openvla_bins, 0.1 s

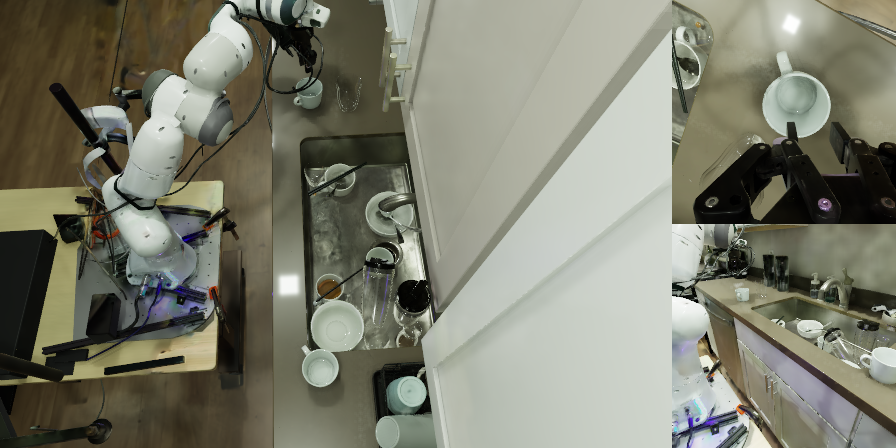R -100 -517 1453, 4 51 86, -50 -73 46, 36. Camera 1220, 0 -45 -89

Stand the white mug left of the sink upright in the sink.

123 128 135 128 127 127 104
